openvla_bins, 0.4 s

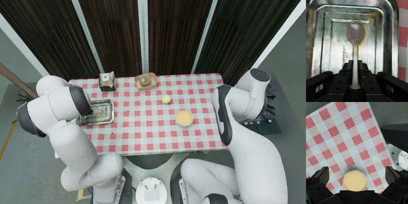R 373 52 924, -1 45 89, -38 82 -42, 85. L -425 66 1222, 34 43 84, 14 86 -49, 8. Camera 1160, 0 -48 -88

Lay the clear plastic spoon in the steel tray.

128 128 128 128 128 128 255 128 132 135 128 128 128 1
